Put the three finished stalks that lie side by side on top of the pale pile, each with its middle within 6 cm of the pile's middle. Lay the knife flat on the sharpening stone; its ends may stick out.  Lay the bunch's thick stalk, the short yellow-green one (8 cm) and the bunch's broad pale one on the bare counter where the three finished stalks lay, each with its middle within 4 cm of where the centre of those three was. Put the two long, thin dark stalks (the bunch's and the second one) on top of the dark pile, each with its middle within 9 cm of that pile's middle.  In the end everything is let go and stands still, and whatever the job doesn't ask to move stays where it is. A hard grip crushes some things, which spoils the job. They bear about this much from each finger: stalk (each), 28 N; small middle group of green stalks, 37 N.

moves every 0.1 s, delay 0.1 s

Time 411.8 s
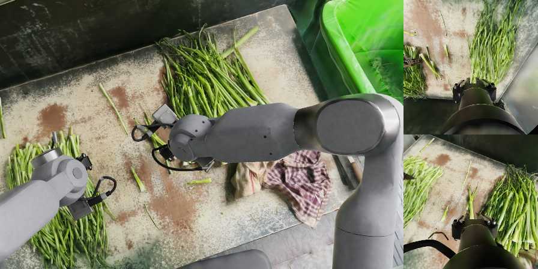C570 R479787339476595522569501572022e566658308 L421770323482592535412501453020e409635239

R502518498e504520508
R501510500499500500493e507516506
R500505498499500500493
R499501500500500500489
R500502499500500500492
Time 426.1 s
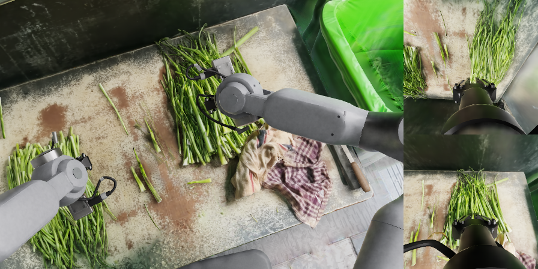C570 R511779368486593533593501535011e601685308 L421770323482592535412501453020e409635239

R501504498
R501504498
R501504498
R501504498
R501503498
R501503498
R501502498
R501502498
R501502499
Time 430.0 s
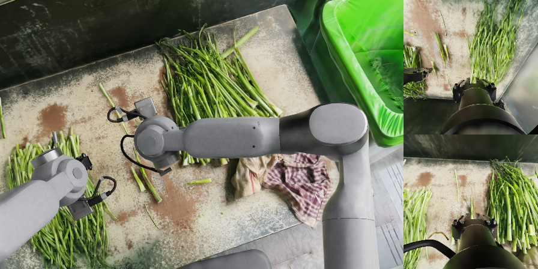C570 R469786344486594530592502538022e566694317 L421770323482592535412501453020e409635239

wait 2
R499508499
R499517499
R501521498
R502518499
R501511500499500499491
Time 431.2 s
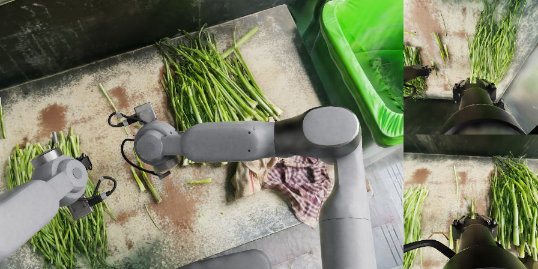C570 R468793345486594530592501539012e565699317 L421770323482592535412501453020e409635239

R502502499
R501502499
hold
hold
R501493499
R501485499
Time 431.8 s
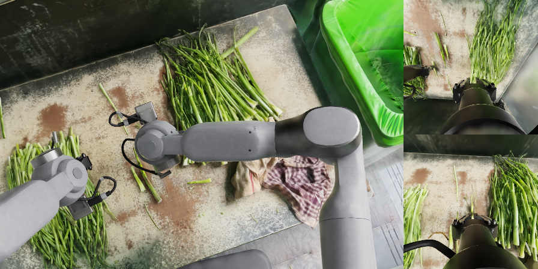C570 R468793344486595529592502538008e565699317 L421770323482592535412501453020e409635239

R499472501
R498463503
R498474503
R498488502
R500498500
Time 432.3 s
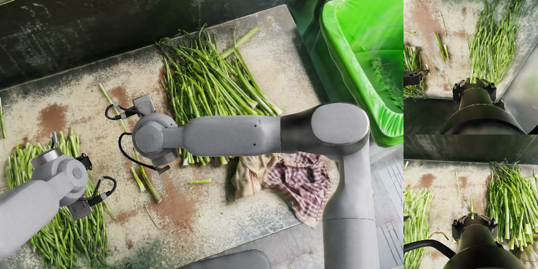C570 R469783344486595529592502538008e567694317 L421770323482592535412501453020e409635239

R500498501
R499498501
R499498501
R499498501
R499498501
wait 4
R501498487500498501500
R502496473499496502500
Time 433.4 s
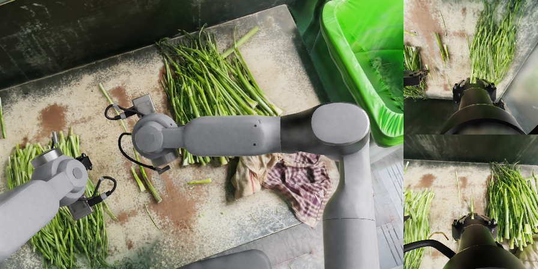C570 R469782344486595529592502539008e567694317 L421770323482592535412501453020e409635239

R503498453499494503500
R504501441498493504500
R504512445498492503500
R503521459498493503500
R503525476498496501500
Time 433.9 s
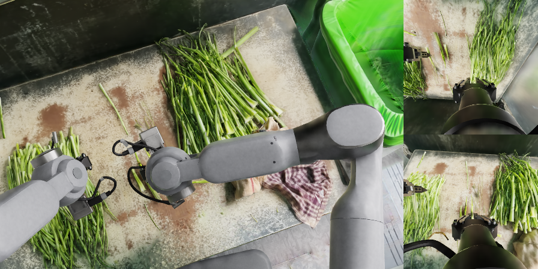C570 R470783323478594526587507548008e573695316 L421770323482592535412501453020e409635239

R503524489
R501519496
R501515498
R500508499500501500509e497497501
R500504499500501500509e497495501
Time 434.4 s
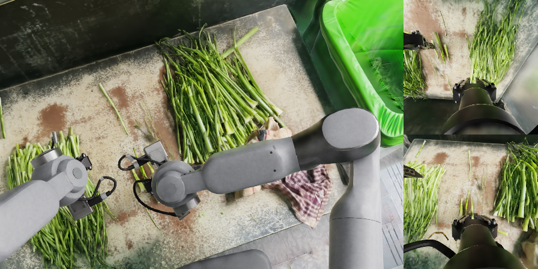C570 R471792318477594524586508550008e574699316 L421770323482592535412501453020e409635239

R500501500500500500507
hold
hold
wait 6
R501488500
R501477499
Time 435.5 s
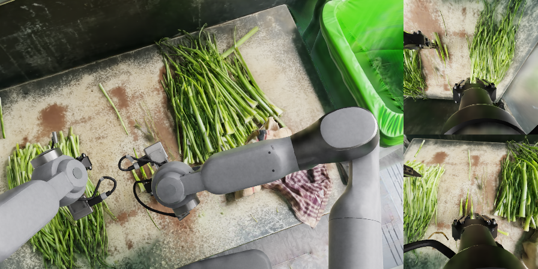C570 R471792318477594524587508549015e574698316 L421770323482592535412501453020e409635239

R507463500
R514459499
R520466499
R521476498
R514489497
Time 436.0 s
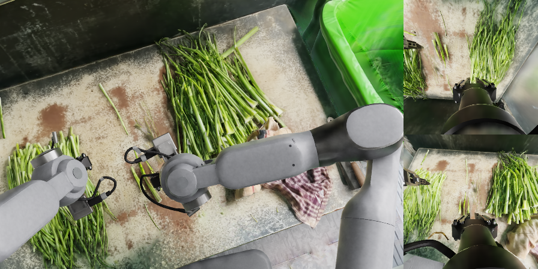C570 R478777318477594524587509549015e581690315 L421770323482592535412501453020e409635239

R503495499
hold
hold
hold
hold
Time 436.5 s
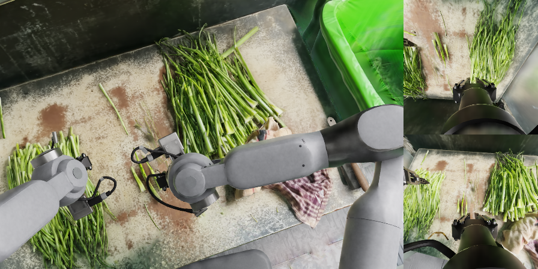C570 R480776318477594524587509549015e584689314 L421770323482592535412501453020e409635239

hold
hold
hold
hold
hold
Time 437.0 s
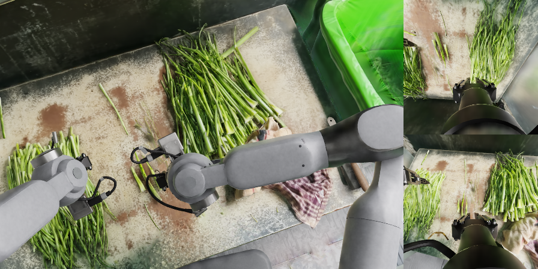C570 R480776318477594524587509549015e584689314 L421770323482592535412501453020e409635239

hold
hold
hold
hold
hold
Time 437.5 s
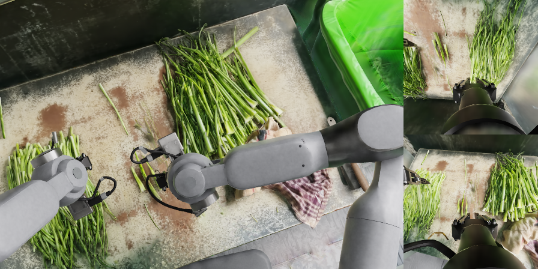C570 R480776318477594524587508549015e584689314 L421770323482592535412501453020e409635239

done
